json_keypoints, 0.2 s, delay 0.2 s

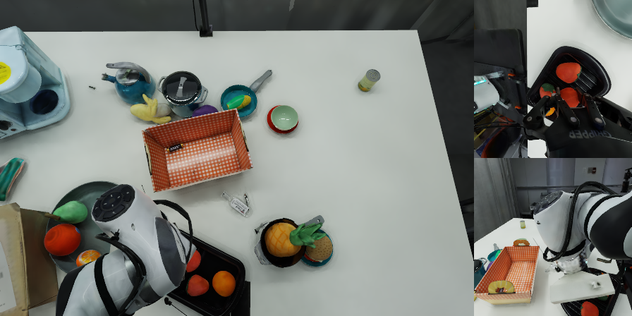R 416 141 48, -33 -11 -94, 94 7 -34, 44. Camera 450 0 782, 29 -3 -96, -11 -99 0
{"arm": {"points": [455.2, 154.0, 160.7, 386.1, 139.0, 58.7, 445.9, 143.4, 37.3]}}

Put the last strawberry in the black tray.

{"arm": {"points": [455.5, 153.2, 162.4, 379.5, 140.3, 62.6, 452.5, 144.8, 36.6]}}
